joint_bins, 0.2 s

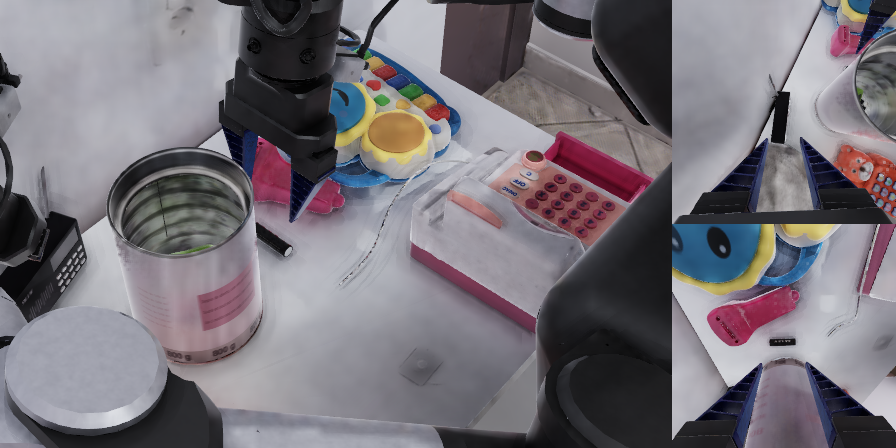R joints -95 -30 57 -63 -90 91 54, 448 10 72, -1 15 -99, -100 -1 1, 63. L joints 81 151 98 -59 124 70 143, 543 242 134, 27 -42 -87, -89 -45 -6, 48. Camera -75 510 877, 43 -49 -76, -75 -66 0

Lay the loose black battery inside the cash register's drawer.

126 126 133 128 124 126 128 157 132 129 123 113 114 109 133 119
